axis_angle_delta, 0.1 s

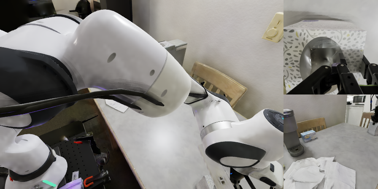R 543 -412 120, -1 0 -100, 44 90 0, 26. Camera 217 -400 686, 41 62 -67, 84 -54 0

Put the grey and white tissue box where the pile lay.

position: 0.3 -0.3 -0.2; rotation: -0.48 -0.41 0.77 0.6; gripper: 0.0
